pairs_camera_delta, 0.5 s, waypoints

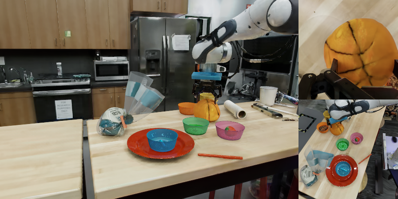R 299 24 1066, 0 97 23, -89 -10 44, 88. Camera 373, -1 -97 -24

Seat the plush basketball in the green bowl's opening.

position x=+1 y=+7 z=-6 rotation rx=+0.9 ry=-1.3 rz=-0.8 grip=+1
